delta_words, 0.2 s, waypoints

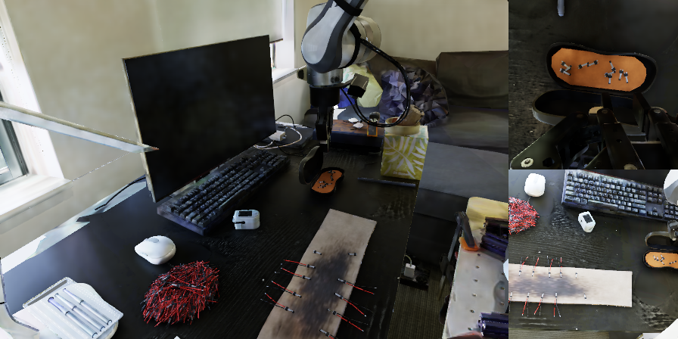R 174 366 882, 4 100 -2, -33 0 -94, 26. Camera 497, -2 44 90, 100 5 0

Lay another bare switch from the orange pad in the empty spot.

R left 3 down 10 near 3 ccw 1 tipleft 2 close 16
